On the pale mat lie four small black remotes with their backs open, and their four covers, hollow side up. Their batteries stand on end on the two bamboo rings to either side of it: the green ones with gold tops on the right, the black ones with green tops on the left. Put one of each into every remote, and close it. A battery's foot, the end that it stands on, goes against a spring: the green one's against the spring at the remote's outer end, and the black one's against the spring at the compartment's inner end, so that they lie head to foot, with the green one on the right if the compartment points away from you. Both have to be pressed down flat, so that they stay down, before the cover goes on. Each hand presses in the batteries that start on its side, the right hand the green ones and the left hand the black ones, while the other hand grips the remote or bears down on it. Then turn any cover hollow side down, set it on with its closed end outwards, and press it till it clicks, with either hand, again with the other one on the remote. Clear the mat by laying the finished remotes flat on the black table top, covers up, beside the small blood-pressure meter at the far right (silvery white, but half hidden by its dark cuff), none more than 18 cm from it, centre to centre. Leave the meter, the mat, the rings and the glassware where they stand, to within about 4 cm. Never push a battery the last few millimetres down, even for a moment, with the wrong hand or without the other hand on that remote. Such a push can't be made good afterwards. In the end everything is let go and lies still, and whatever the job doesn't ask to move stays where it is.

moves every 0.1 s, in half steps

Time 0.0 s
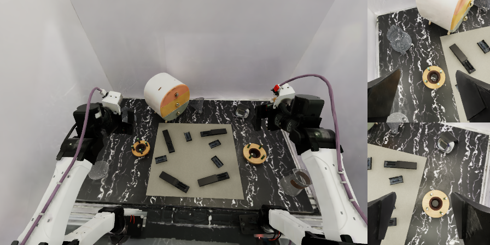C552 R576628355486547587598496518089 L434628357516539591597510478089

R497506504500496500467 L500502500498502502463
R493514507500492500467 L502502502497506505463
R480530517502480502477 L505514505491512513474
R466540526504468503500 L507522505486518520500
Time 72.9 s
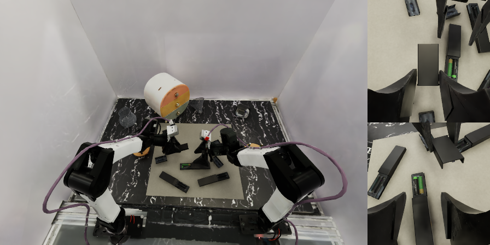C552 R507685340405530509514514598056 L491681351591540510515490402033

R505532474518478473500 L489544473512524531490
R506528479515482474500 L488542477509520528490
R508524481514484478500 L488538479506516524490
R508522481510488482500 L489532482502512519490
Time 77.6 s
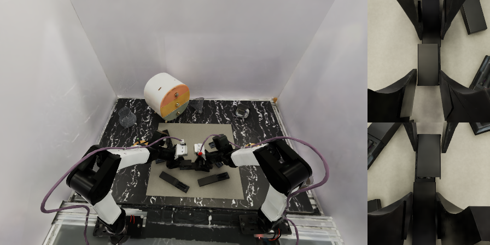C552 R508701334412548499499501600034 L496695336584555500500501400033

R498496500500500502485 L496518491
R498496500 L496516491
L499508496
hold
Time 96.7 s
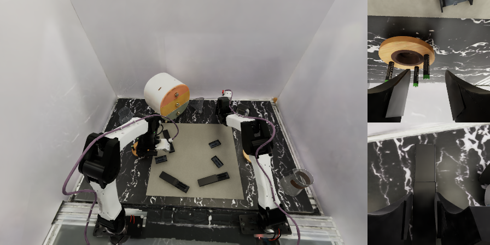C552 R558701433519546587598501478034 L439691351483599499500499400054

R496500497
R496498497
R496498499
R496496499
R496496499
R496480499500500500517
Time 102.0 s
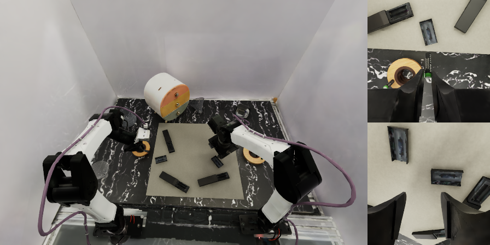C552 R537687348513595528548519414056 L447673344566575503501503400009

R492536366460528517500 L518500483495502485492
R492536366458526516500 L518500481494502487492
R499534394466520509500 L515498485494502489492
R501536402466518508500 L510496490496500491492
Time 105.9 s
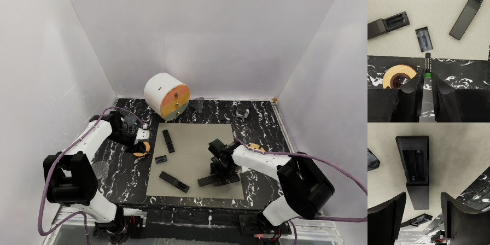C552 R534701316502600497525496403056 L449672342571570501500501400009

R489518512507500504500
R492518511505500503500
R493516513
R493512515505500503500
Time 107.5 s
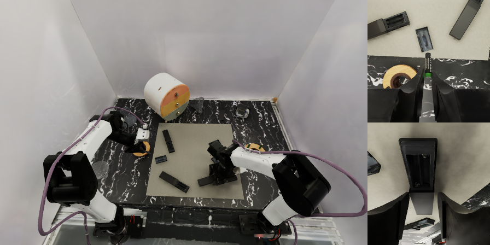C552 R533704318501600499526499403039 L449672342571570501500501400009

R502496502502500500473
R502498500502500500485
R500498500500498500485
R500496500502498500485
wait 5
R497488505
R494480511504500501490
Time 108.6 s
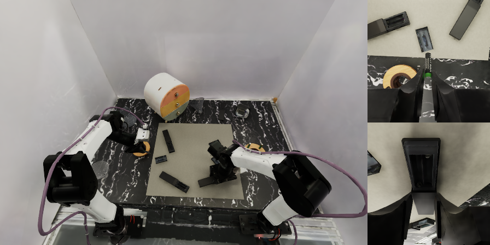C552 R533704318500600500526500403034 L449672342571570501500501400009

R494466511
R491454513
R491442513502496502490
R491438513502492502490
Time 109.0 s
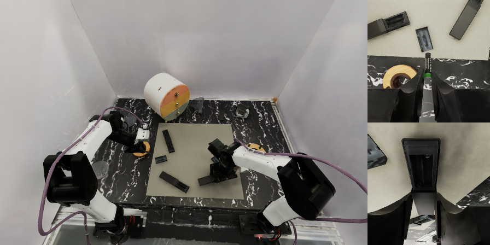C552 R532699319500600501526501403034 L449672342571570501500501400009

R492448509500482500490
R495460505498472500490
R493472503498460498490
R493480507500450498490
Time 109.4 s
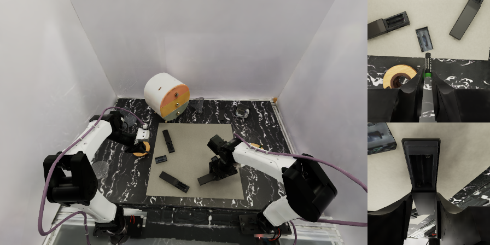C552 R531695319500600502538502407034 L449672342571570501500501400009

R490488508500444498490
R488494508498438498490
R488496508498436498490
R486494509498436498490
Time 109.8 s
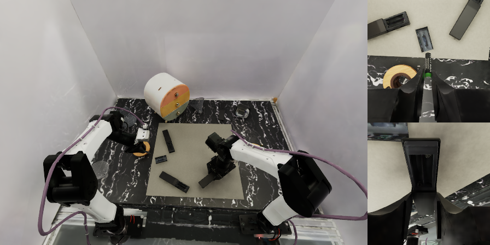C552 R531694320500600502560501420034 L449672342571570501500501400009

R488492510500436500490
R488494510500436500490
R486494509500436500490
R484494509500436500490
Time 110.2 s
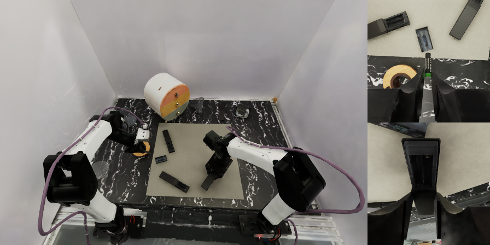C552 R530694320500600502580501440034 L449672342571570501500501400009

R484494511500436500490
R484494509500436500490
R486494509500436500490
R486494509500436498490
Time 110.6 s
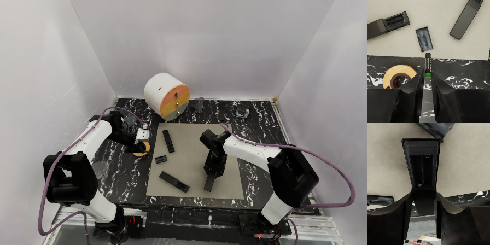C552 R528694321500600502594501465034 L449672342571570501500501400009

R486494511500436500490
R485494513500436500490
R486496511500436500490
R486496511500436498490
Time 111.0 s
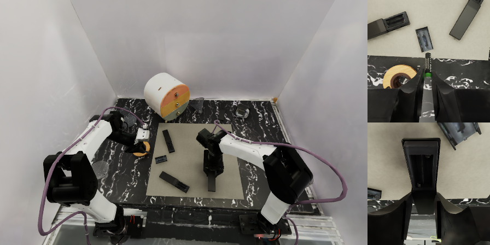C552 R528694321500600501599500489034 L449672342571570501500501400009

R486496511500436500490
R485494513500436500490
R485494515500436500490
R483496515500436500490
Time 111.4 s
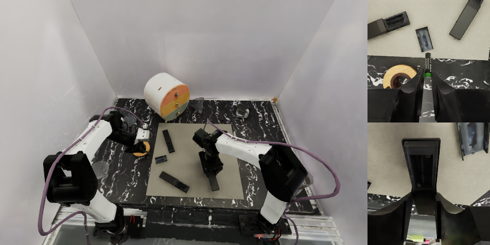C552 R527694321500600501598500522034 L449672342571570501500501400009

R476496516500436500490
R474498517500436500490
R469496522500436500490
R468498526500436500490
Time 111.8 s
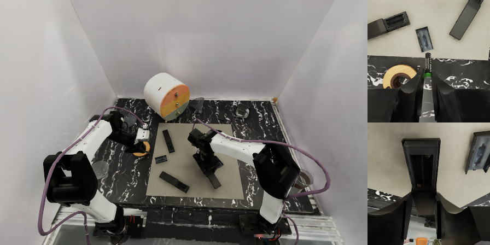C552 R524695323500600501587499549034 L449672342571570501500501400009

R466498526500436500490
R466498526500436500490
R466498526500438500490
R464498526500438500490
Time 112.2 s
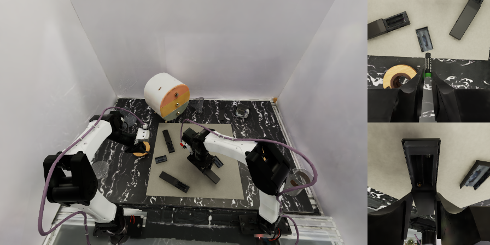C552 R521695325500600501572499569034 L449672342571570501500501400009

R464498528500438500490
R464498526500436498490
R464498526500436498490
R464498526500436498490
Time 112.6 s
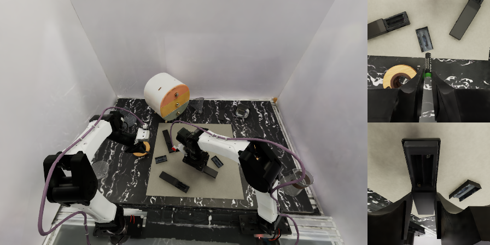C552 R516695329500600502547499588034 L449672342571570501500501400009

R462500527498436500490
R461500531498436500490
R459502531498440500490
R458504528498442500490
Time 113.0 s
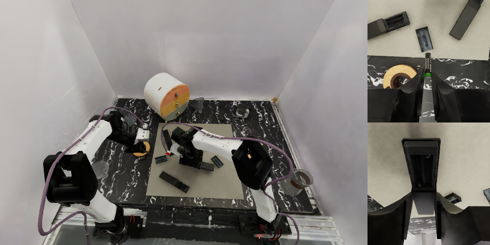C552 R512696333500600502521498598034 L449672342571570501500501400009

R463510523498452500490
R468516518498460500490
R480522510498472500490
R487524506498482500490
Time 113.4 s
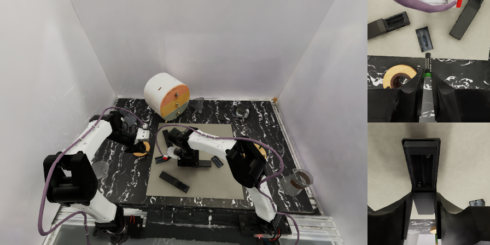C552 R509698335501600501505499600034 L449672342571570501500501400009

R487522504498488502490
R487524502498492502490
R490530500498494502490
R492534498
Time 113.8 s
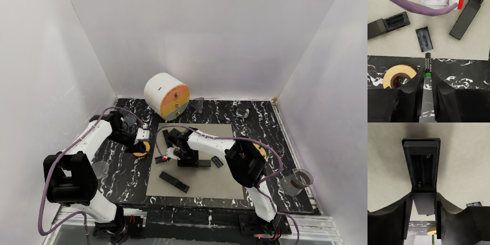C552 R509699335501600501501499600034 L449672342571570501500501400009

R492532498
R490528500
R490526500
R490522500
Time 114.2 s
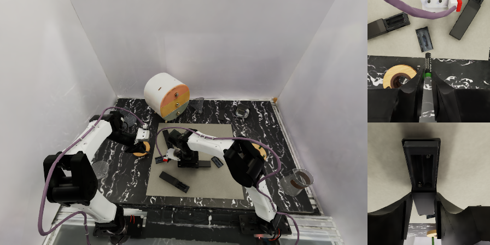C552 R509701335501600501501499600034 L449672342571570501500501400009

R492520498
R492518498
R492516498
R492516498
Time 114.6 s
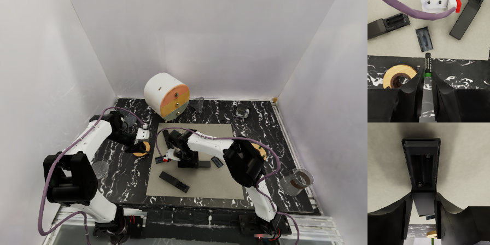C552 R509702335501600501501499600034 L449672342571570501500501400009

R493514496
R493508496
R494502499
R496498499
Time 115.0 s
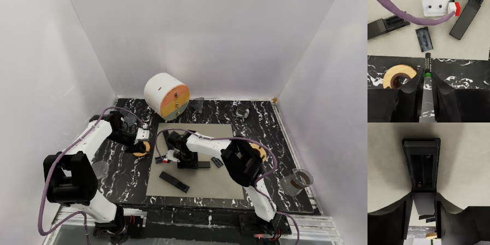C552 R509704335501600500499500600034 L449672342571570501500501400009

R496498499
hold
hold
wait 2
R500482500500500500523
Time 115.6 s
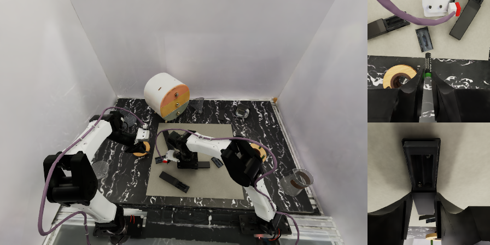C552 R508704335501600500499500600034 L449672342571570501500501400009

R500466500500500500523
R500466502500500500521
R498468502
R498474502
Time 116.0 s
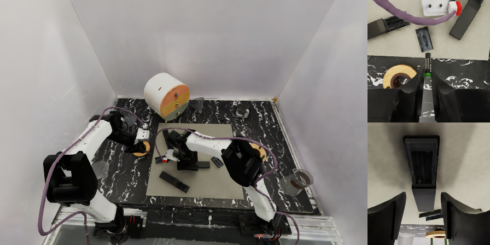C552 R508702335501600500499500600056 L449672342571570501500501400009

R500478500
R498478502
R497478504
R497480504
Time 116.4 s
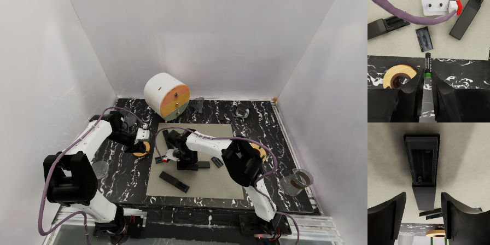C552 R508702335502600499499501600056 L449672342571570501500501400009

R498484502
R500482502
R500476502
R499468504502502509500
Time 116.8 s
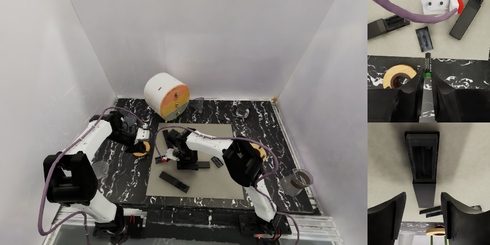C552 R508700335501600500499500600056 L449672342571570501500501400009

R501464506501502515500
R501468504501502527500
R502474502501500537500
R508490502499500545500
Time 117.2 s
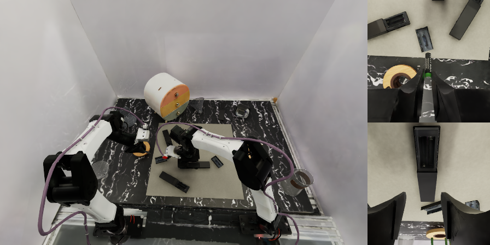C552 R508693334490599500499500600056 L449672342571570501500501400009

R503502507500500553500
R492508511501498557500
R483510513500498561500
R477506514502496564500 L504502499
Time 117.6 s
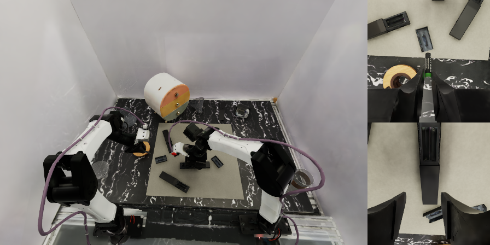C552 R511693333467594499501502600056 L449672342571570501500501400009

R475502513503496566500 L509502496
R477500514505496568500 L528510493501502496492
R475496513505496568500 L543518488500500492492
R475494513505494566500 L567528481500502488492
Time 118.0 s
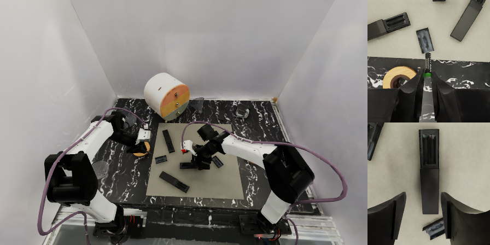C552 R511693333445584498502503600056 L450673343571570501501501400009

R475490513506494562500 L587530474500500482492
R475490511506494554500 L583518482504500480492
R478492510507494548500 L586512488507498477492
R480492508505494546500 L589512493507496475492
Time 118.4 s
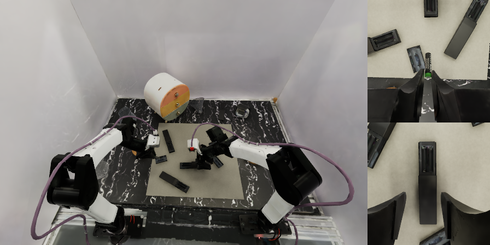C552 R510693334426567499500502600056 L462680338575566498499498400009

R485496505504496542500 L587514491507496477492
R489502504503498535500 L594514488505498474492
R489508504502498531500 L595512492507498473492
R491510502501498525500 L587508495507498475492
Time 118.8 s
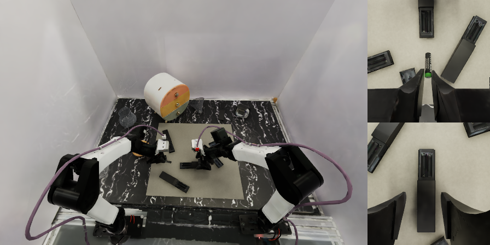C552 R509693335417556499499500600056 L474686335579561498499497400009

R493520503500500518500 L580508496507498477492
R496530499497500514500 L573506502508498479492
R499540496494500509500 L565508501508498481492
R501538494493502507500 L549506500505498485492
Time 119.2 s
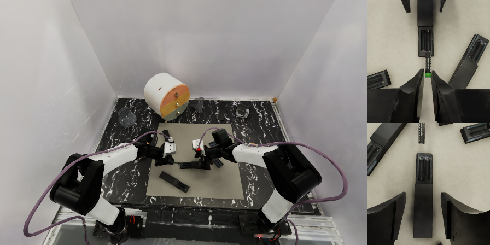C552 R508693335415552500498497600056 L483688335583556500500500400009

R503536495493502505500 L541510500502500488492
R505534495493502505500 L533514498502500490492
R505536495493502505500 L531518496502502492492
R505538493491502502500 L528518491501502494492
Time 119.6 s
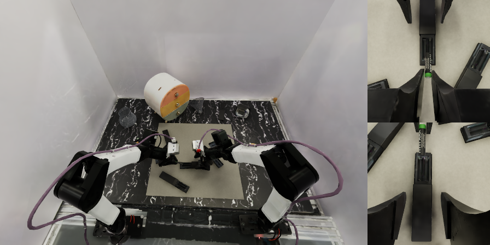C552 R507696336414551500498497600056 L488690336585553501501500400009

R506534491491502502500 L524514493
R505532493491502502500 L520512494
R505532493491502502500 L520516494
R506534491491502502500 L518520491
